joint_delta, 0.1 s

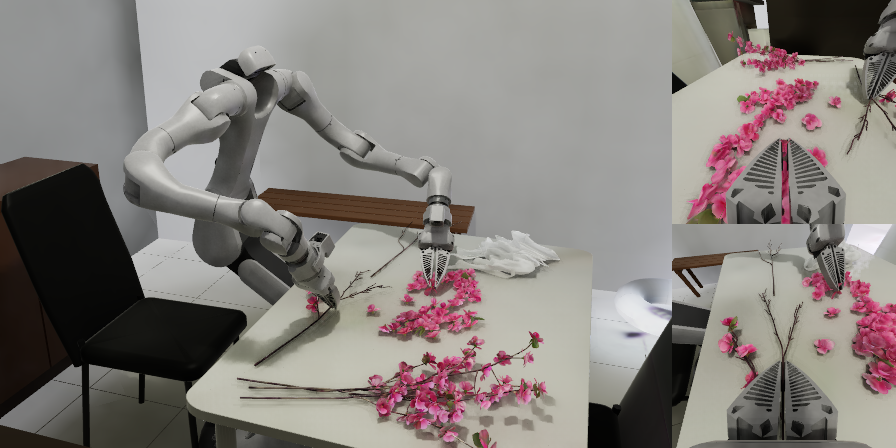R joints -112 -71 21 -115 23 -15 59, 336 -250 27, 15 59 -79, 97 -25 0, 4. L joints 36 30 43 -82 -10 26 -57, 555 -56 33, 13 -75 -64, -99 -17 0, 8. Camera 874 -1733 823, -32 88 -34, 94 34 0

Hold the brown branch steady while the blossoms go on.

R482508529493496509514496 L521545473432485514484492
